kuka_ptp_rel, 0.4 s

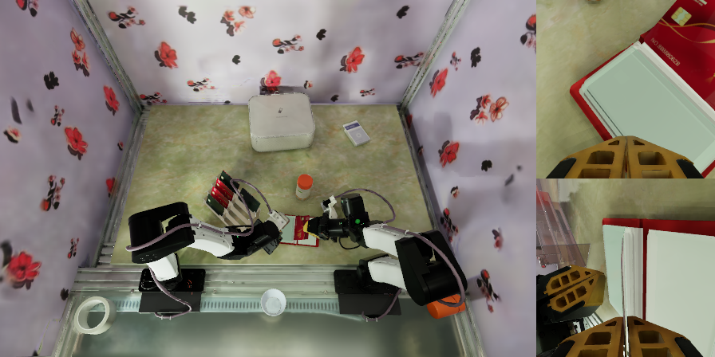R joints 17 70 9 6 -49 41, 163 -123 44, 15 83 -53, -6 -53 -85, 0. L joints -73 96 31 20 -20 -18, 166 -24 23, 52 -51 -69, -71 -70 -2, 0. Camera -182 1 977, 50 1 -87, 1 -100 0

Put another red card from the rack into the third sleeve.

R: PTP_REL {A1 0.49, A2 1.13, A3 -0.51, A4 2.08, A5 0.29, A6 0.58}
R: GRIP(0.0)
L: PTP_REL {A1 0.13, A2 0.50, A3 -0.13, A4 0.30, A5 0.04, A6 0.10}
